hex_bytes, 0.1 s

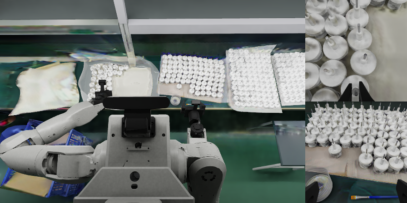R 220 1132 397, 1 42 91, 100 0 -1, 89. L -308 1199 491, -1 77 64, 100 1 1, 8. Camera 1257, -1 94 34, 100 1 0

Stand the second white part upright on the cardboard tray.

8008008008008008000358157FD7FF7FC8087FBFFF
